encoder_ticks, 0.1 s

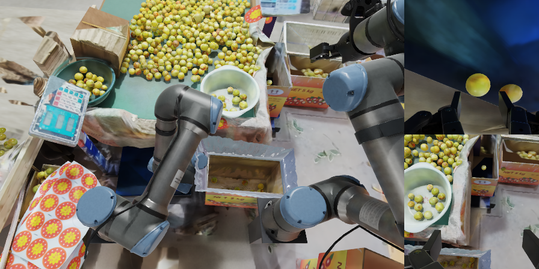R joints -72 -53 -111 -76 81 14, 374 -368 835, 52 1 -86, 0 -100 0, 88. L joints -116 -167 -123 33 130 109, 398 154 119, 44 51 -74, -75 66 0, 45. Camera -172 15 1333, 50 -2 -87, 0 -100 2
1226,1446,781,1185,2973,2211,88,724,146,651,2425,3529,3285,45

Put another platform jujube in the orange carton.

1226,1446,781,1185,2973,2211,88,738,129,664,2440,3526,3302,61
